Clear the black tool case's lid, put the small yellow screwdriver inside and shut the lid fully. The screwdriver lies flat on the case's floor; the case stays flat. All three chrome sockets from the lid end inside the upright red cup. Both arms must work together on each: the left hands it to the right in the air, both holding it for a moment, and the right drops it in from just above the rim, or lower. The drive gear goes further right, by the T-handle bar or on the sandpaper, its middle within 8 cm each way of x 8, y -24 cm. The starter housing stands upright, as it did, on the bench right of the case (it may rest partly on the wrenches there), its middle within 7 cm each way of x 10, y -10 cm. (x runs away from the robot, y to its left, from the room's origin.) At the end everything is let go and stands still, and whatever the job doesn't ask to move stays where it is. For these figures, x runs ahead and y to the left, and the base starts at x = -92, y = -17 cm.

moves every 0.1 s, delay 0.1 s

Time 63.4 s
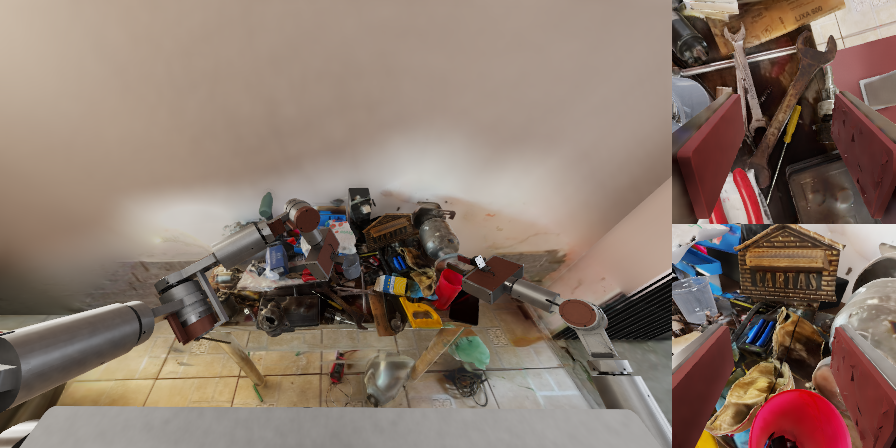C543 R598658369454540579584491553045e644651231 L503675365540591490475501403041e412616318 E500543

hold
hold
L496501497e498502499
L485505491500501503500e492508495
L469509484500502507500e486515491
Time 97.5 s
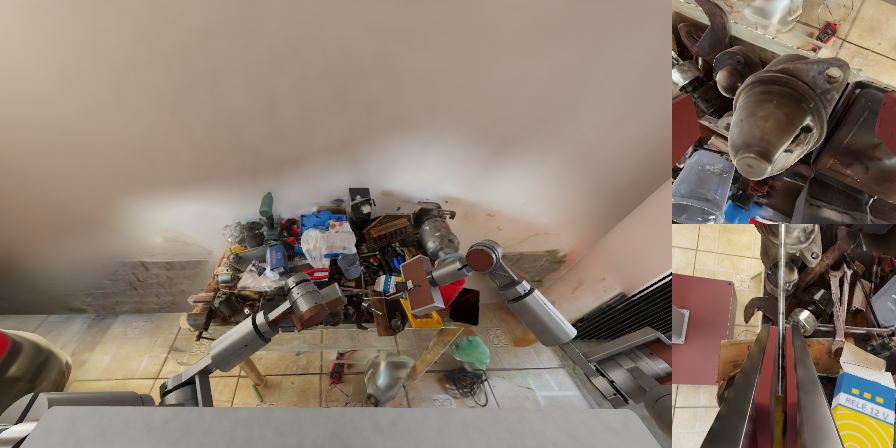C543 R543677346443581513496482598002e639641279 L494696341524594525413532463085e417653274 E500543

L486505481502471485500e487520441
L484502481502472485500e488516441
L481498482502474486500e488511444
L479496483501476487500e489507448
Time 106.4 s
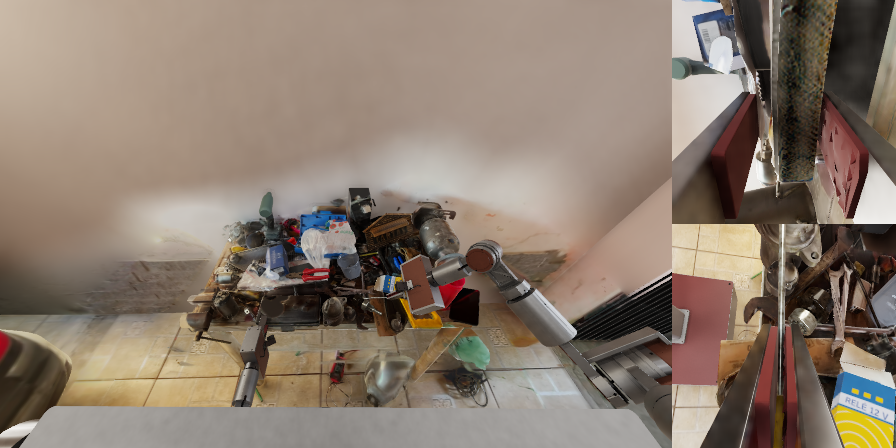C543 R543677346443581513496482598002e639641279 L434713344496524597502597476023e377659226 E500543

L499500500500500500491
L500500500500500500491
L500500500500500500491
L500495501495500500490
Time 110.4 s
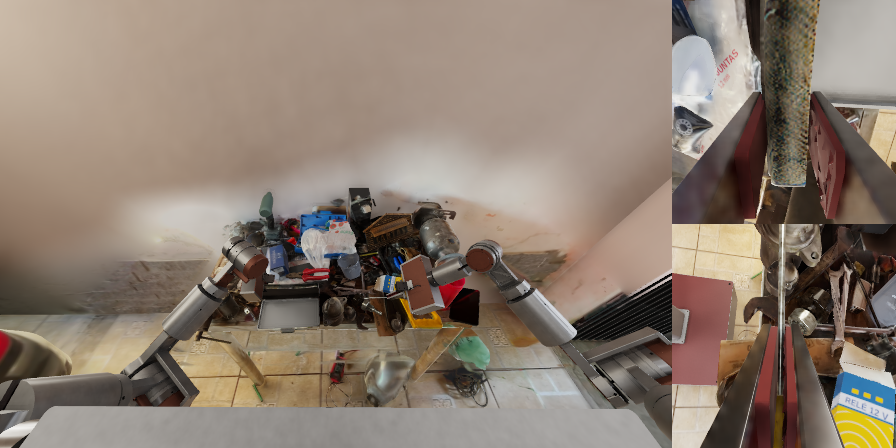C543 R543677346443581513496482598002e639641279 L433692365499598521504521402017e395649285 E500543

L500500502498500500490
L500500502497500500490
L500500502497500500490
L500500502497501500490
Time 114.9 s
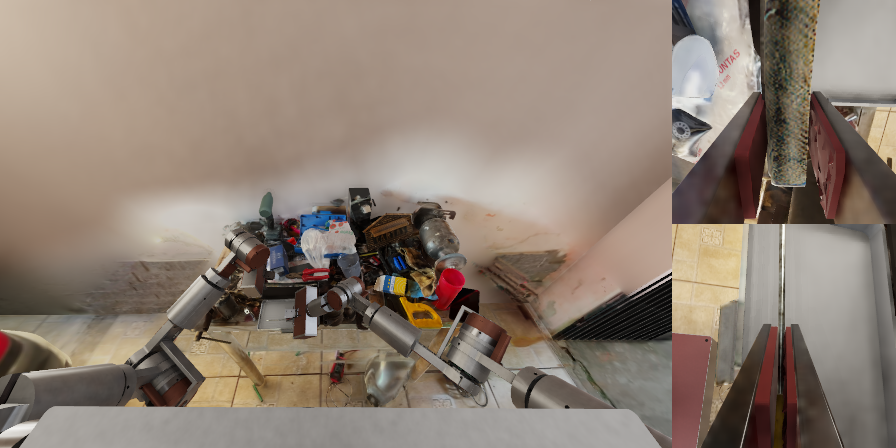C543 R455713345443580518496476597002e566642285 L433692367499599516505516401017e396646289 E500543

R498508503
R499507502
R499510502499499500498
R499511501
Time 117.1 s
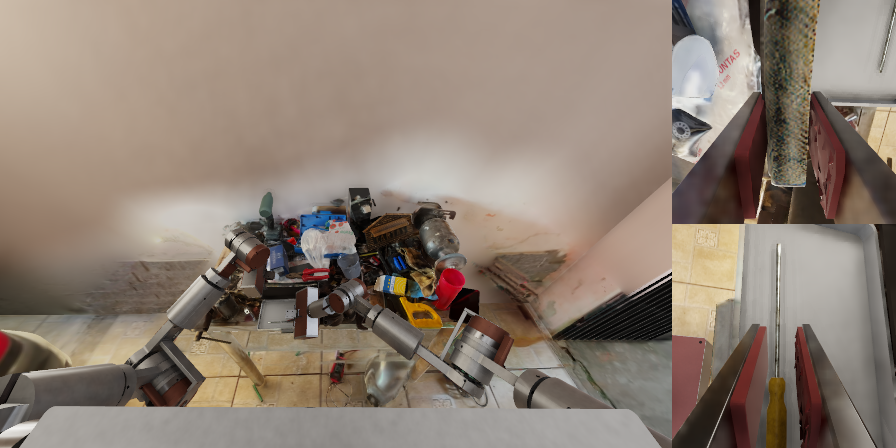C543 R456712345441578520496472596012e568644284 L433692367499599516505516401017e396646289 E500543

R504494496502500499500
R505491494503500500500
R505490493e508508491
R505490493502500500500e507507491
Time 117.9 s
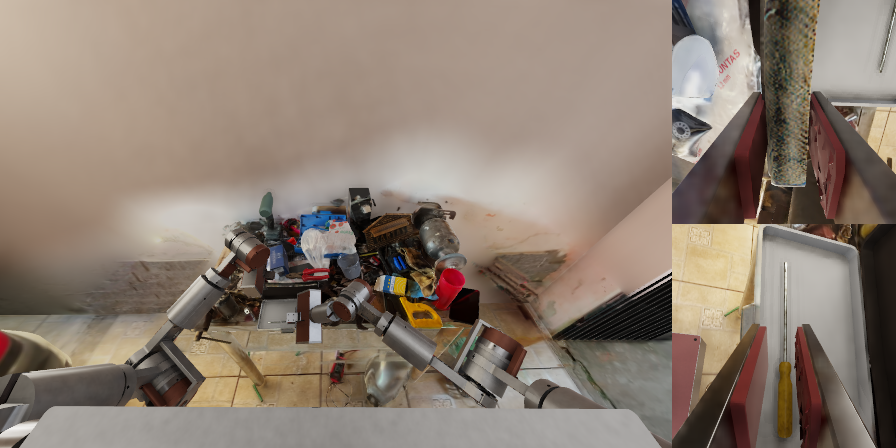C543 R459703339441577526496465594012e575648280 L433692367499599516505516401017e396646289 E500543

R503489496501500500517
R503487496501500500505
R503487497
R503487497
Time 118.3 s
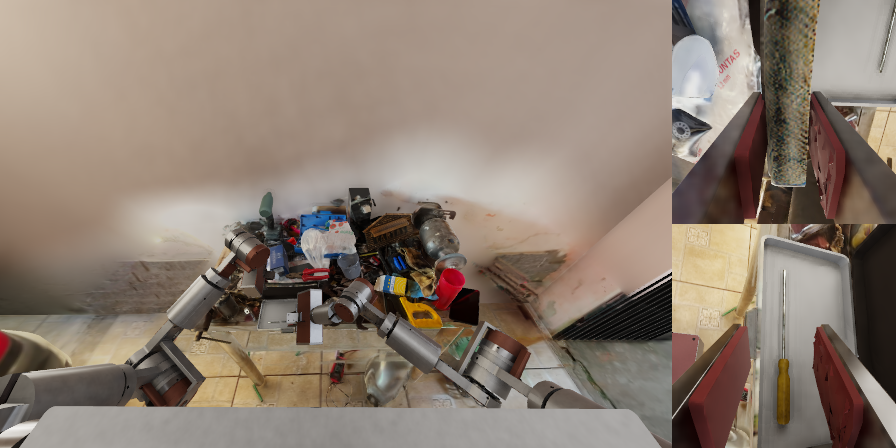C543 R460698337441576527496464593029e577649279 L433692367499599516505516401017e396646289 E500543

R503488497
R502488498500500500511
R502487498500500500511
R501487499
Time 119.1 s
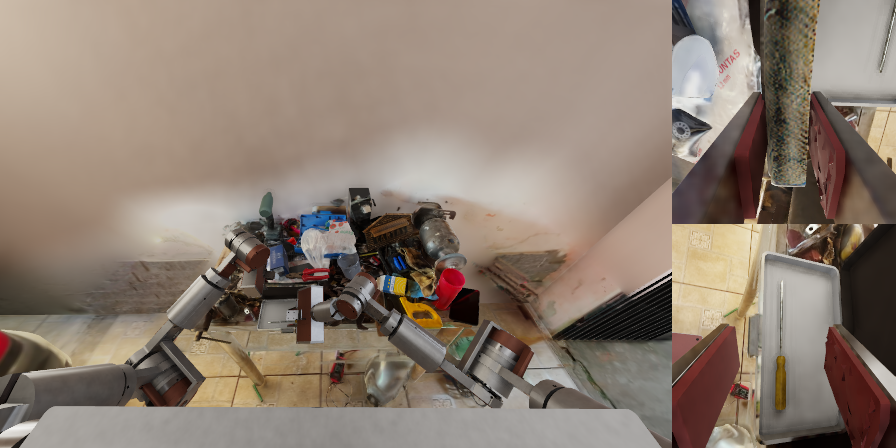C543 R461691336441576527496464593039e578649280 L433692367499599516505516401017e396647288 E500543

L500501494505500500490
L500502489511500501490
L500505485512500501490
L500505486512500501490
L500506486513500501490
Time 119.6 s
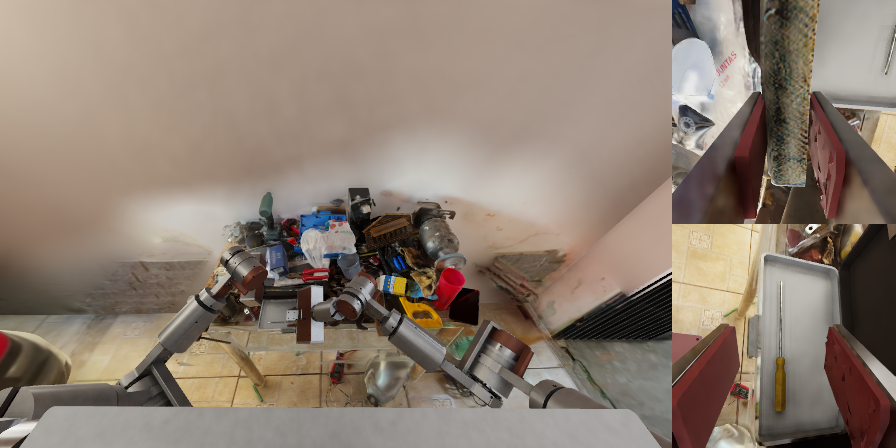C543 R461691336441576527496464593039e578649280 L433692362499595530505530405017e393652277 E500543

L500504487513500500490
L500506486512501500490
L499508486512501501490
L499508487512500501490
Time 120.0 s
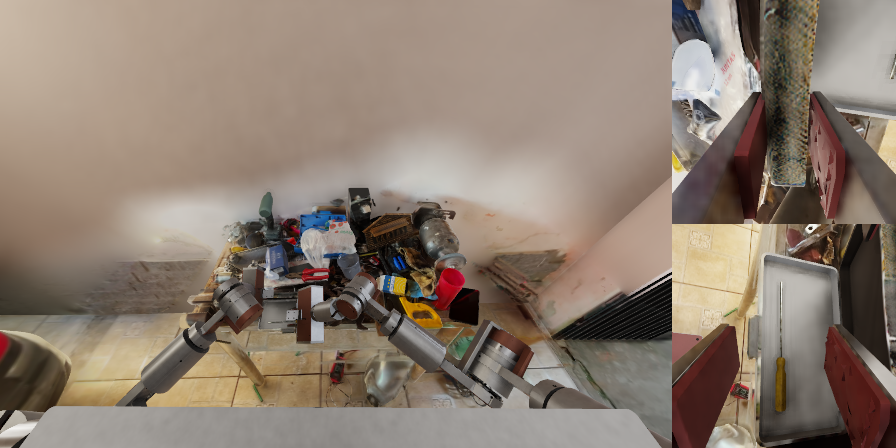C543 R462691336441576527496464593039e578649280 L434694357499588548504548412017e387658262 E500543

L500508487513500501490
L500509487513500501490
L500509487512500501490
L500509488512500501490
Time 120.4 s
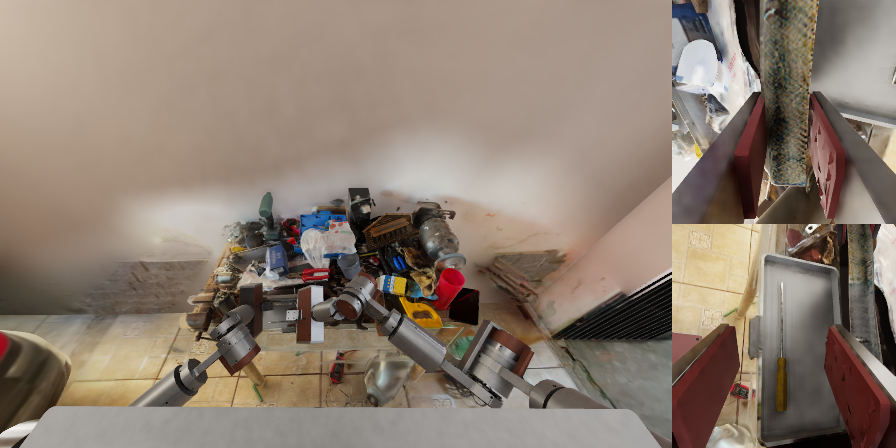C543 R462691336441576527496464593039e578649280 L434697353498577564504564424017e383660246 E500543

L500510488513500501490
L499511489512501501490
L499512490513501501490
L500512491514500502490
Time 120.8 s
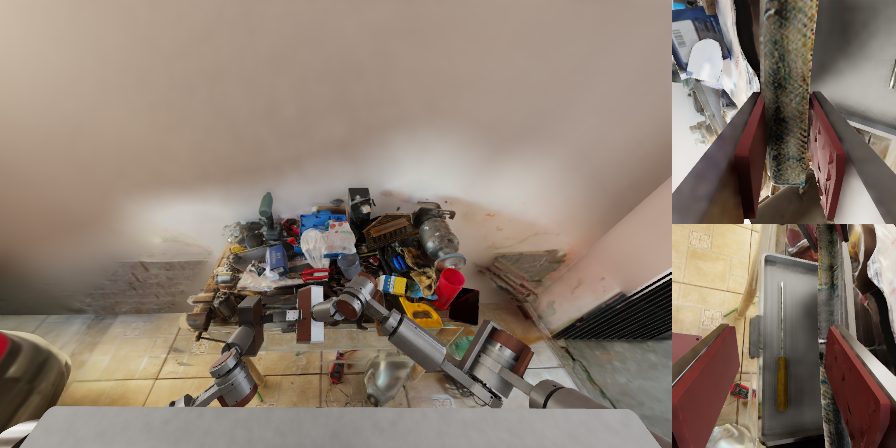C543 R462691336441576527496464593039e578649280 L434700349497562578504578438017e379660232 E500543

L500511492512500501490
L501510492511501501490
L500511491511500502490
L500511491511500502490
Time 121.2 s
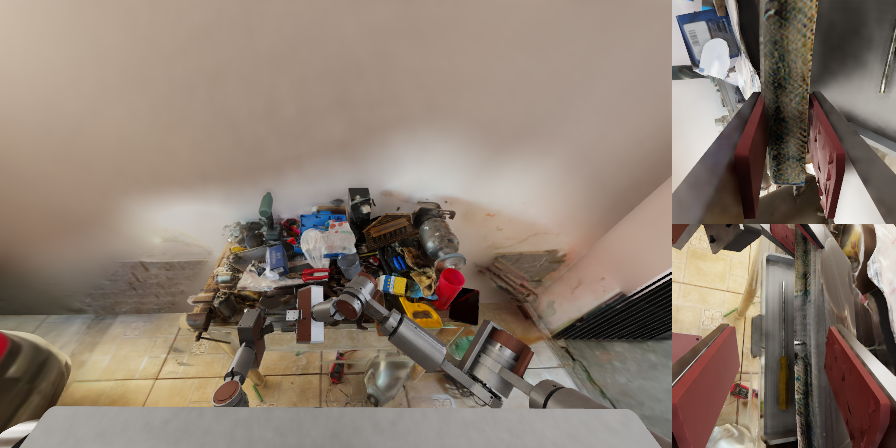C543 R462691336441576527496464593039e578649280 L434704346497548587503587452017e379659222 E500543

L500508493508501501490e496499497
L500509495509501501490
L500511496512500501490
L501510495513500502490
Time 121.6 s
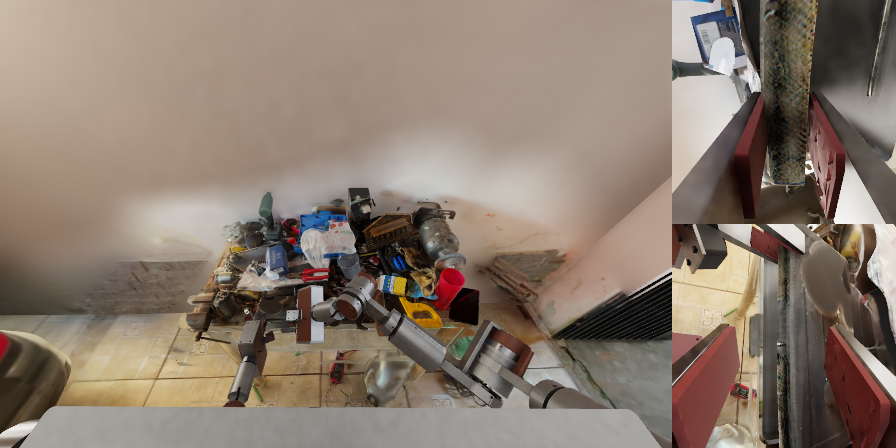C543 R462691336441576527496464593039e578649280 L434708344496535594503594466017e378659220 E500543

L501506497507501501514
L500502500502501501510
hold
hold
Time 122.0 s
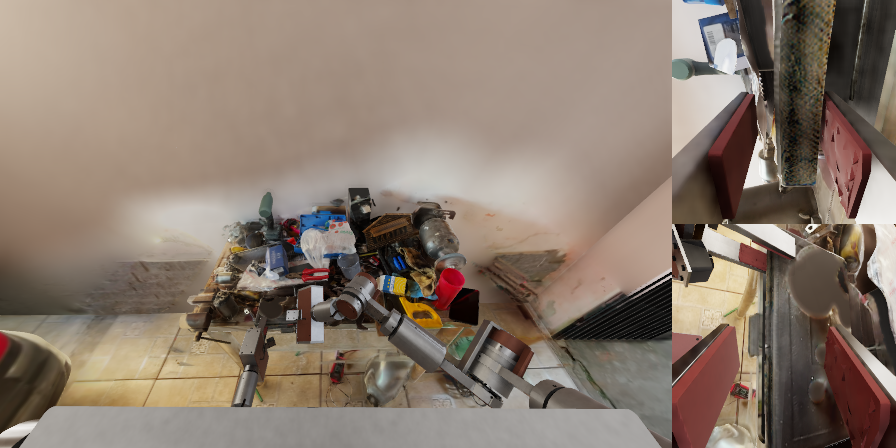C543 R462691336441576527496464593039e578649280 L434711342496524597502597476028e378659222 E500543

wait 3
L500502494497500500500
L500505489495500500500
L500505490496500500500
L500507493
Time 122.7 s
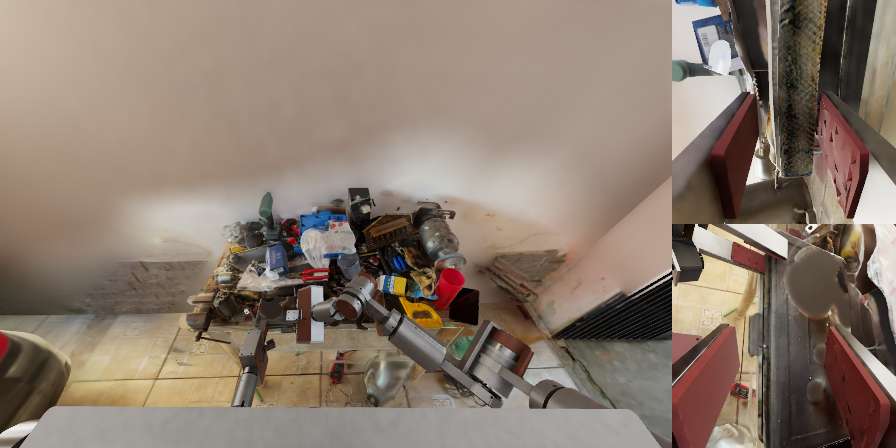C543 R462691336441576527496464593039e578649280 L434712340496527596502596473027e378659221 E500543

L500509493501500500500
L500509494502500500500
L500502494502500500504
L500498492
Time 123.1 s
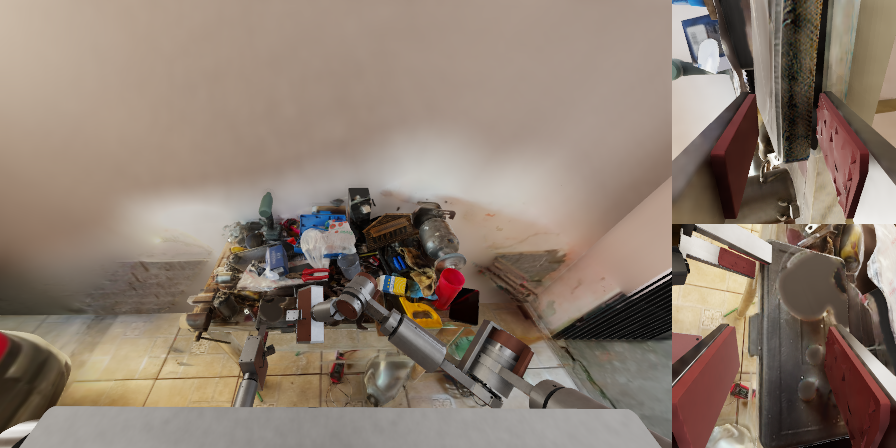C543 R462691336441576527496464593039e578649280 L434715337496527596502596473028e378659220 E500543

L500497492
L500498492
L500498493501500500500
L500498493
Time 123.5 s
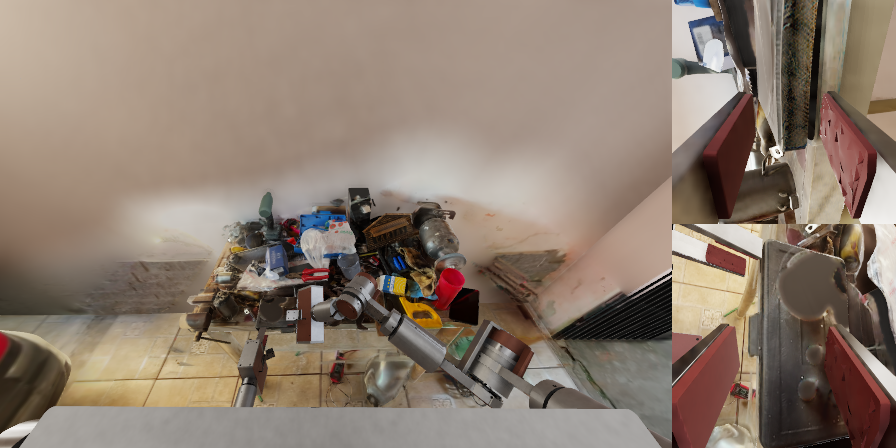C543 R462691336441576527496464593039e578649280 L434714334496526596502596474030e378658218 E500543

L500499494
L500499495
L500495494501500500514
L500491491501500500514
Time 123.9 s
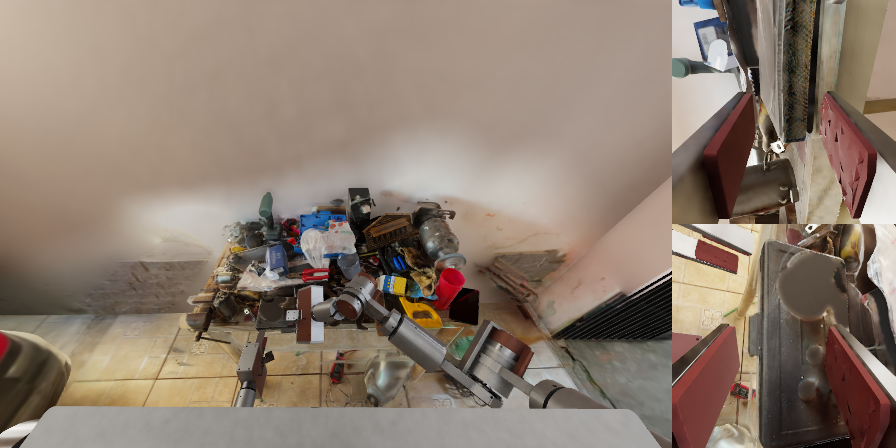C543 R462691336441576527496464593039e578649280 L434714332496526596502597474030e377658216 E500543

L500490490500500501505
L500494493
L499498498
hold
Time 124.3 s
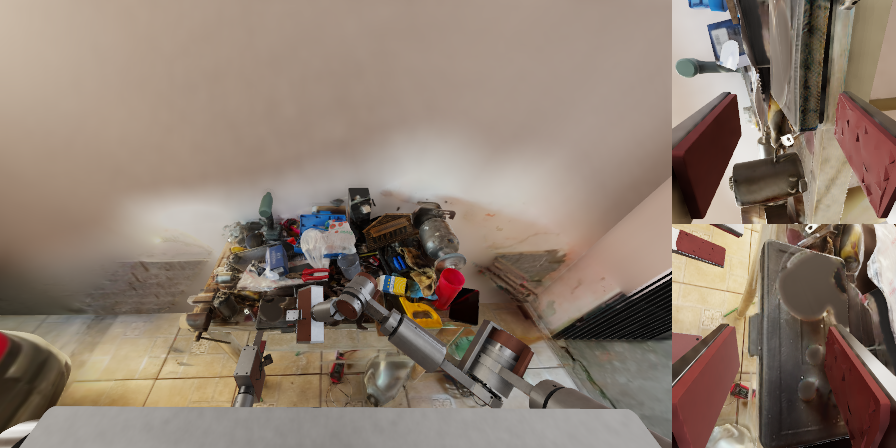C543 R462691336441576527496464593039e578649280 L435710329496525597502597475044e376657213 E500543

hold
hold
hold
hold
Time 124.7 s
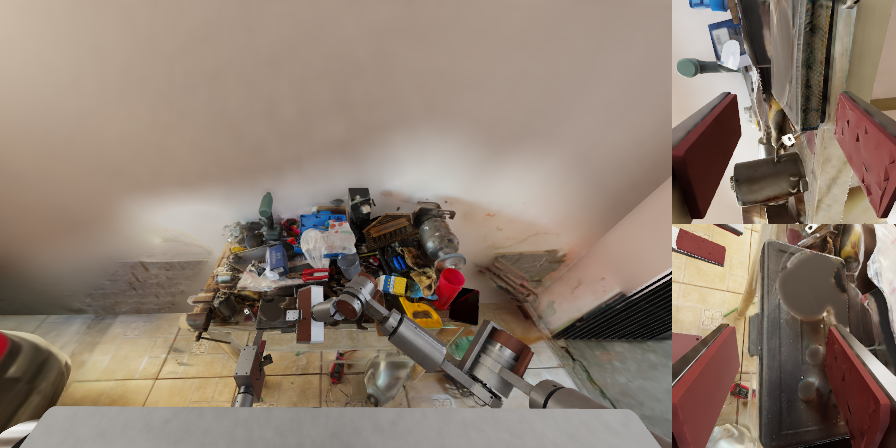C543 R462691336441576527496464593039e578649280 L435710329496525597502597475044e376657213 E500543

hold
hold
hold
hold
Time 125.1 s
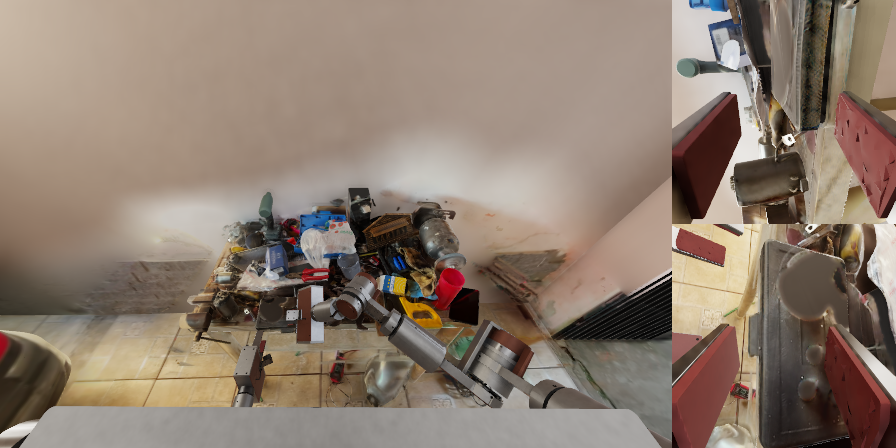C543 R462691336441576527496464593039e578649280 L435710329496525597502597475044e376657213 E500543

hold
hold
hold
hold
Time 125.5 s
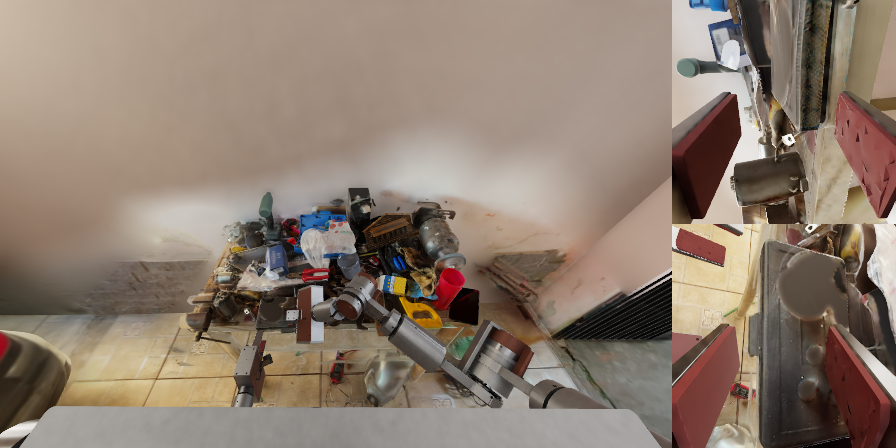C543 R462691336441576527496464593039e578649280 L435710329496525597502597475044e376657213 E500543

done
